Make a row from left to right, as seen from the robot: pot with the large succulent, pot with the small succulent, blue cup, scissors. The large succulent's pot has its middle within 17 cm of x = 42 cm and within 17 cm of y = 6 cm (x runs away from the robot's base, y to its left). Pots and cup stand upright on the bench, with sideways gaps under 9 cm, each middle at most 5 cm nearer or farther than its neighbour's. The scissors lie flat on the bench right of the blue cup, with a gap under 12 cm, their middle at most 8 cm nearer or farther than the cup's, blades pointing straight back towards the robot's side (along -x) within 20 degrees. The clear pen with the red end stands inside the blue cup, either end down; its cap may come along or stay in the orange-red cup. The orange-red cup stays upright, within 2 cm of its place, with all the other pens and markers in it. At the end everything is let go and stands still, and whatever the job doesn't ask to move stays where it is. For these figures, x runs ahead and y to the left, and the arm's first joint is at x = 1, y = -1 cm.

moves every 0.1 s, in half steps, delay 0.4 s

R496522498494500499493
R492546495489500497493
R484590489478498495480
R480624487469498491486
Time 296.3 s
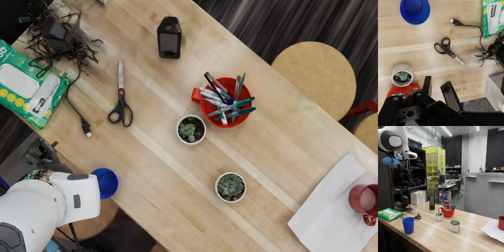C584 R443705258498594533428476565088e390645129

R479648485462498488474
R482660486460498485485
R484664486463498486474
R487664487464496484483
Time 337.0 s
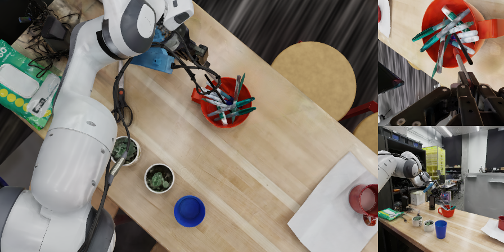C584 R511757318557575467433566534007e442678228

hold
R492476503
R484454508
R474420507
R466396502
R464384468503502505493
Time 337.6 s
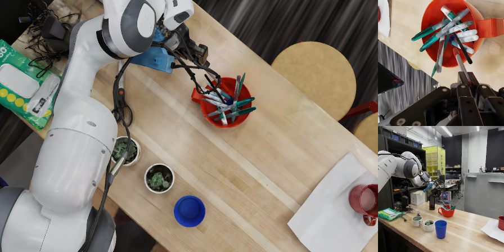C584 R511757319557575467433566534007e441678228

R466384434506506510493
R474394387510508515493
R480406350511510517493
R480430320512510519493
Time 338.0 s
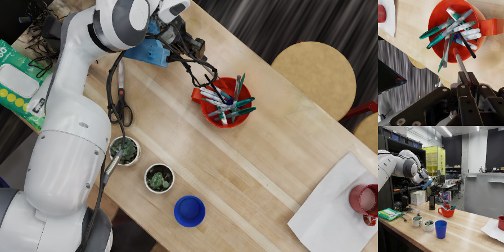C584 R508745320556576467433565535007e440673225

R478450306513508518493
R473478298515508517493
R470496293516506514493
R467510292517508513493
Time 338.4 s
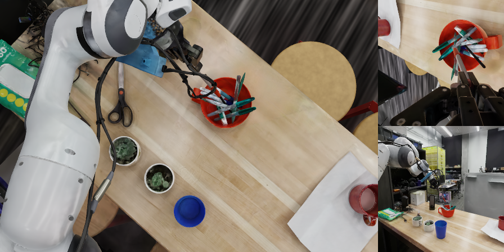C584 R505729306547582468429557543007e438659213

R469516291517508513493
R470516293519508512493
R472516296520508513493
R471520306522508512493
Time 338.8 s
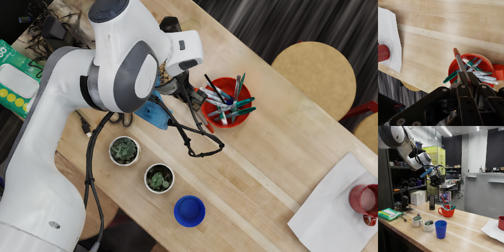C584 R503725281536588470426547549007e431643192

R470526316522508510493
R473538359520506506493
R476550397518504506493
R481542443515502502493
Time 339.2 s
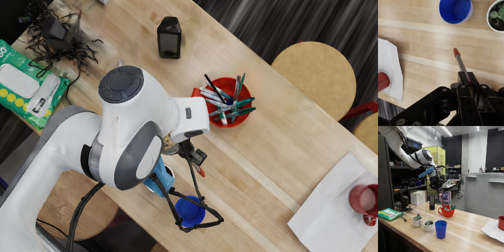C584 R501727253527593473425537555007e419636173

R488528472512502500493
R494514490511500498493
R498506497510500496493
R501504497510500496493
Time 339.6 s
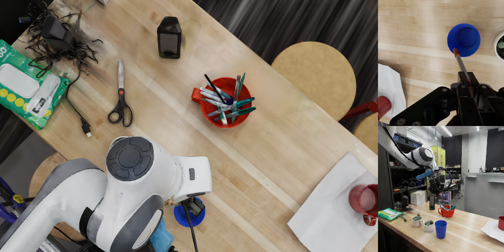C584 R498731235522595477426531559007e410634162

R500504496508502497493
R499502494506502499493
R499502494
hold
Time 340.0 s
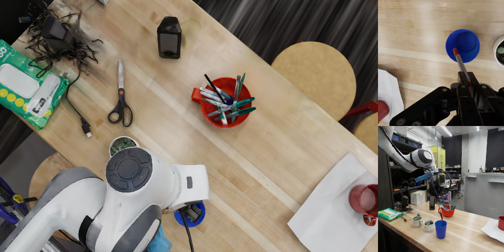C584 R498733234522595479425531559007e409635160

hold
hold
hold
hold
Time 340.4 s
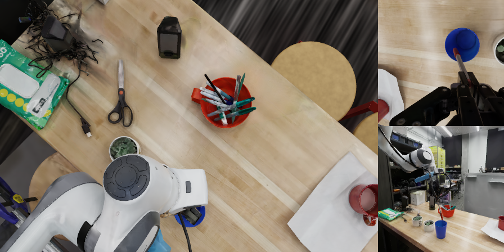C584 R497733233523596481426529561007e408635159

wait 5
R496520500
R488538500
R487570501
R486596500
R490610499
R496614498
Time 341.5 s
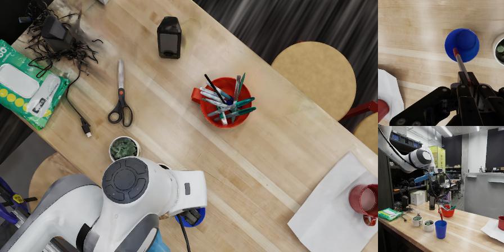C584 R497735233522596481426529560007e408635159

R502594499
R504574500
R507550500
R507534500
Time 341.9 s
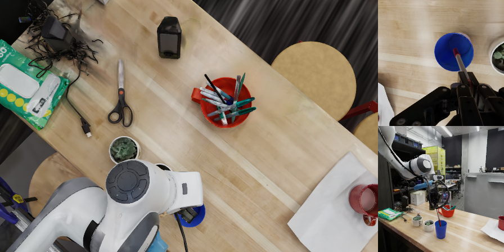C584 R495749233521596482426527561007e411634162

R506518499
R504508500
R504504500
hold
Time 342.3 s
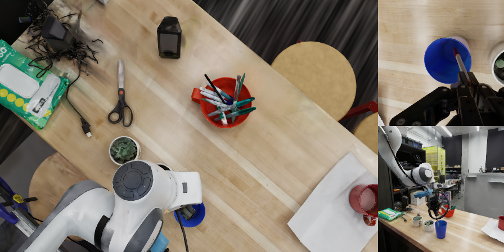C584 R495759233520596482426527561007e416635166

R503500498499498494540
R503500498499498494540
R502502499498500497540
R501500497499500498531
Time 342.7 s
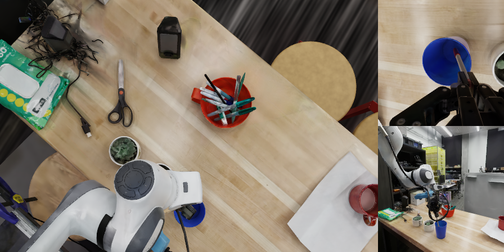C584 R495760233520596482426527561007e417635167

R502500499499500498522
R502500499500500500512
hold
hold
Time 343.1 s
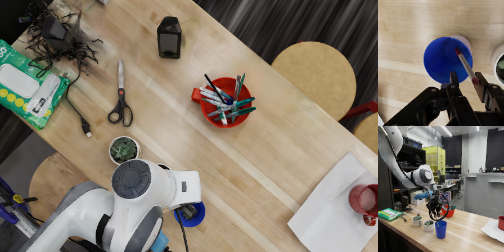C584 R495760233522596481426529561037e417635167

hold
R497478502
R493456504
R491430508501498502500
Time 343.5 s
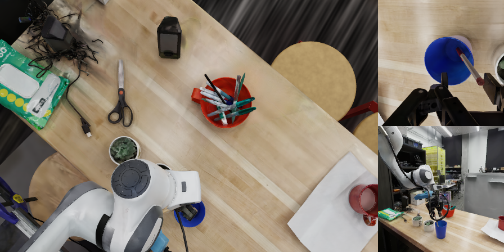C584 R495760233523596481426529561050e416635167

R486412508502494503500
R469420526503484508500
R456438544503474512500
R433472577502470515500
R420500602502470518500
R409522623501468521500
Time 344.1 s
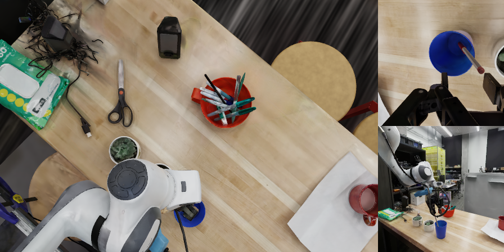C584 R496752235525596484426529560050e413634164

R409536634501464521500
R415544643502462522500
R418548648504462521500
R421550650504462521500
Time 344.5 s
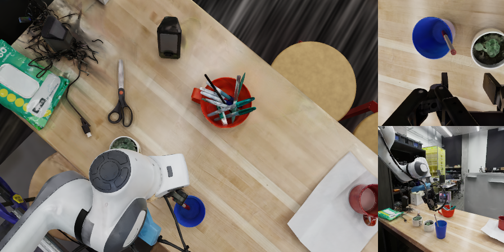C584 R486750247522597490417524550050e412635165

R420550651502462522500
R419550654502462522495
R419552654502462522495
R421558653501464521500
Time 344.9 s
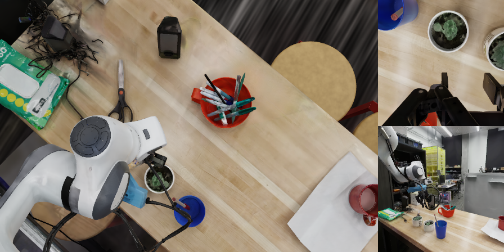C584 R473756267517599496407517534050e418636174

R421564650501464521500
R436572625500468519500
R450578602499474517500
R470578566500482514500
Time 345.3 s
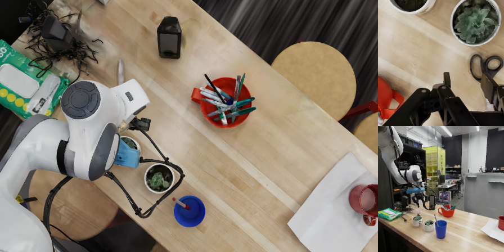C584 R461763287509600499402509516045e424640187

R486576542499488510500
R493552526500492507500
R496528517499494506500
R500508514
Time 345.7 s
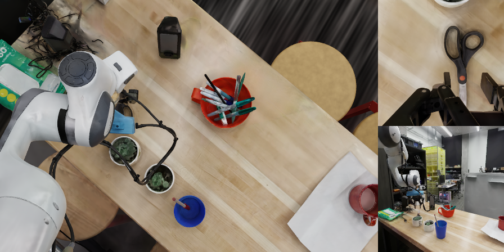C584 R452773301503600500400503504045e430646200

R500498512
R499496510
R500498507
R499500506
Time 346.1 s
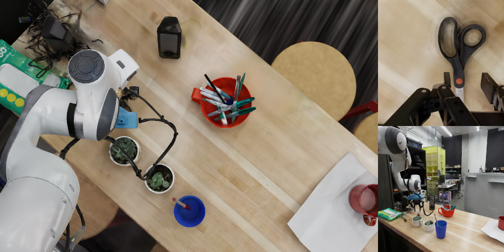C584 R451780303500600500400500502045e433650205

R497502502
R496502500
R496502498
R498500497
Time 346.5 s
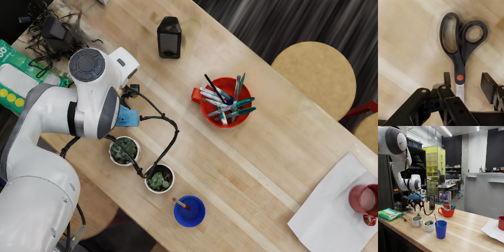C584 R452779304500600501400500501045e433650205

R500498496
hold
hold
hold
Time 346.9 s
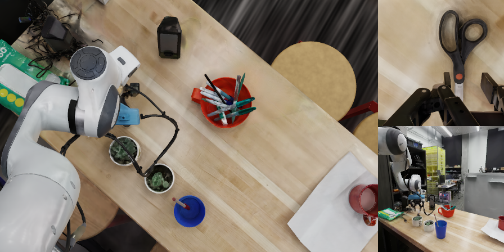C584 R451780304499600500400499500045e433651206

hold
R500520504
R502540511501498497500
R503558512
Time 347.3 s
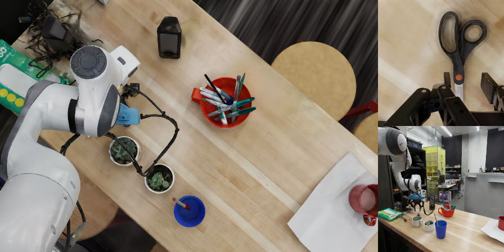C584 R451780304499600500400499500045e433651207

R503568517
R506562517
R508552516
R508532516505500497500
R508516516507500496500
R508508516507500496500
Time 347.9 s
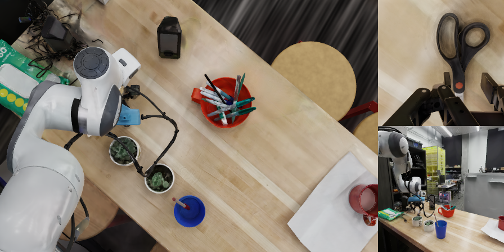C584 R451788304498600498400498500045e434654210

R507504515507500496500
R506504513506500494500
R505506511506500494500
R505506508
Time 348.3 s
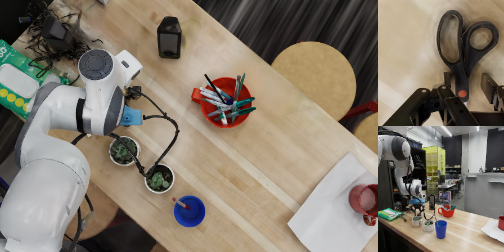C584 R451791304498600497400498500045e436656212

R502506503
hold
hold
hold
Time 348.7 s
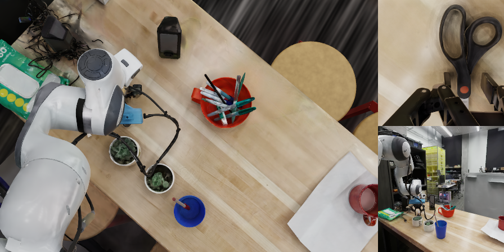C584 R452791306500600499400500499045e436656212

R498498497
R498498497
R500498496
R500498496
